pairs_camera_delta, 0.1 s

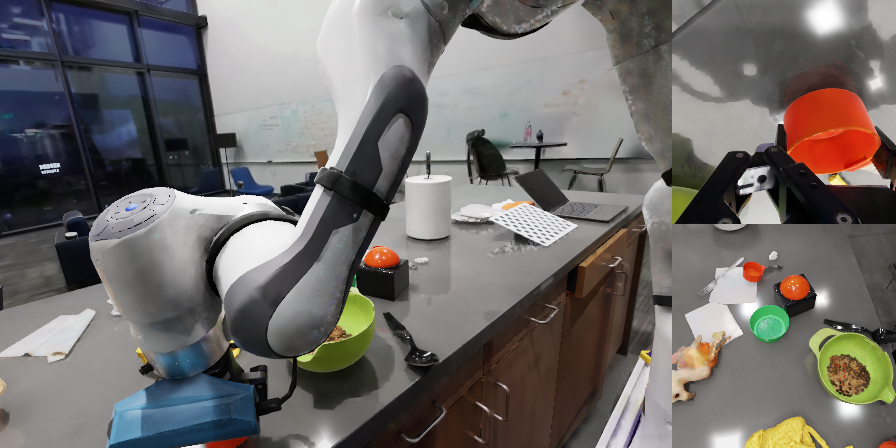R -151 274 465, 5 83 55, -99 11 -8, 64. Camera 397, -8 -96 -25

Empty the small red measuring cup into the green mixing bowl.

position x=-2 y=+2 z=-4 rotation rx=+0.5 ry=-3.6 rz=-0.1 grip=-39
